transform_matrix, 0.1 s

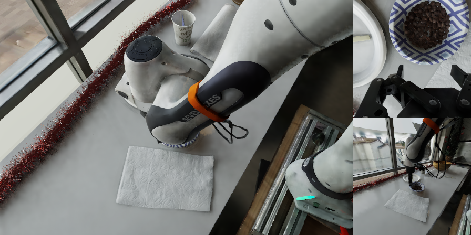R 480 130 66, 1 1 -100, -78 62 0, 88. Camera 260 346 735, 25 -37 -90, -84 -55 0
matrix: -0.624 -0.782 0.010 0.480 -0.782 0.624 0.013 0.130 -0.017 0.000 -1.000 0.066; gripper: 0.088

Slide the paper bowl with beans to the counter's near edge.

matrix: -0.629 -0.778 -0.005 0.484 -0.778 0.629 -0.004 0.129 0.007 0.001 -1.000 0.063
